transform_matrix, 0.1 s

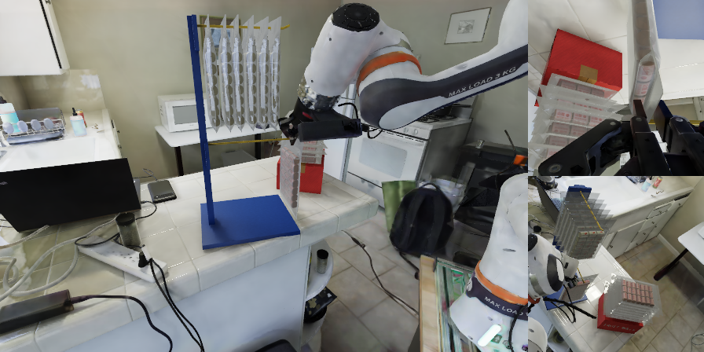R 527 32 264, 46 -46 -76, 71 70 0, 16. Camera 264 652 466, 46 -78 -42, -86 -51 0
matrix: -0.531 0.714 0.456 0.527 0.545 0.700 -0.462 0.032 -0.649 0.004 -0.761 0.264; gripper: 0.016

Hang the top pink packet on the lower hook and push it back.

matrix: -0.536 0.709 0.457 0.526 0.543 0.705 -0.456 0.032 -0.646 0.004 -0.763 0.262
